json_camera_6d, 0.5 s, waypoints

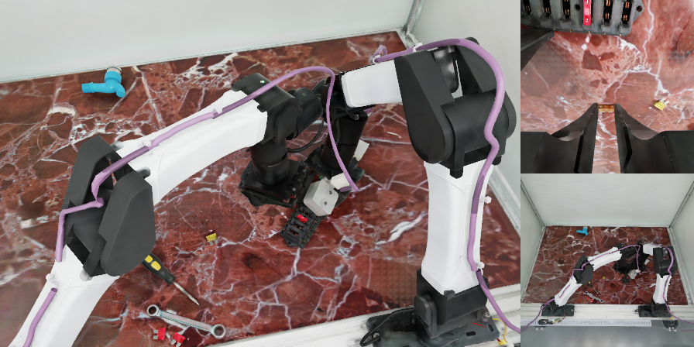R 106 61 822, -19 78 60, -84 -44 31, 53. L 1 46 768, 14 64 76, -45 72 -53, 17. Camera 724, 0 -56 -83
{"right": {"position": [0.106, 0.061, 0.822], "rotation": [-0.507, 0.449, -0.736, -0.842, -0.443, 0.309], "gripper": 0.053}, "left": {"position": [0.001, 0.046, 0.768], "rotation": [0.882, 0.269, -0.388, -0.451, 0.720, -0.527], "gripper": 0.017}}

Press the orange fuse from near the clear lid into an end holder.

{"right": {"position": [0.120, 0.066, 0.848], "rotation": [-0.520, 0.522, -0.676, -0.848, -0.409, 0.336], "gripper": 0.011}, "left": {"position": [0.032, 0.015, 0.742], "rotation": [0.863, -0.241, -0.445, -0.055, 0.829, -0.556], "gripper": 0.000}}
